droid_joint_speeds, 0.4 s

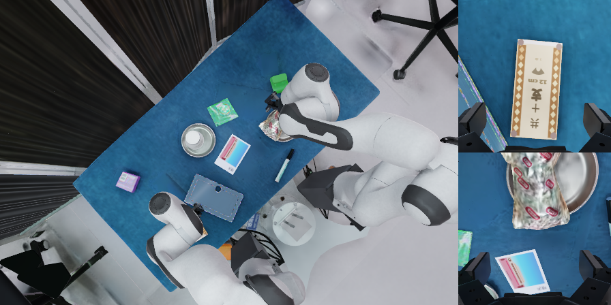R joints 11 -14 -10 -155 25 139 26, 391 -192 165, -1 31 -95, -100 -3 0, 80. L joints -17 -2 23 -155 7 138 140, 327 296 82, -28 4 -96, 9 100 2, 85. Camera 312 105 1496, 8 -6 -99, -67 -74 0

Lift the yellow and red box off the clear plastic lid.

[0.01, -0.01, -0.01, -0.01, 0.00, 0.00, 0.00, 0.06, 0.01, 0.15, -0.02, 0.02, -0.09, 0.10, 0.12, 0.00]
